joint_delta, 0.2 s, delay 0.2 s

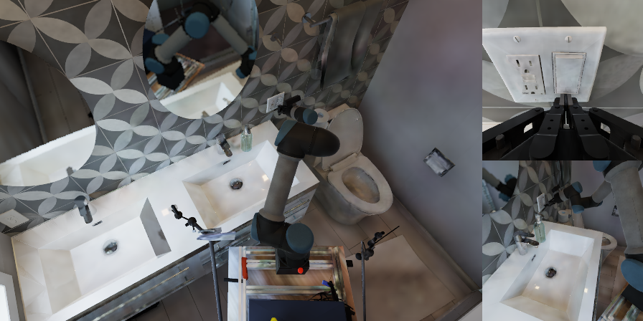R joints -200 -46 95 -184 -50 -33, 809 17 123, 72 42 -55, 50 -86 0, 1. Camera -411 242 1472, 53 0 -85, 1 -100 0

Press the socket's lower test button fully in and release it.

R495488510501503496499
